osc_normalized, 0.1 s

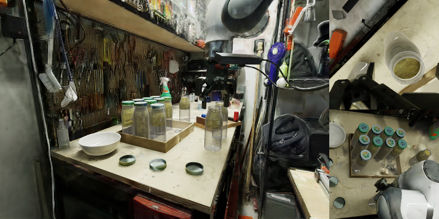R 419 -91 154, 0 0 -100, 70 71 0, 87. Camera 311 492 262, 46 -87 -19, -88 -47 -1

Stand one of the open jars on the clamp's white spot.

[0.000, 0.000, 0.000, 0.000, 0.000, 0.000, -0.90]
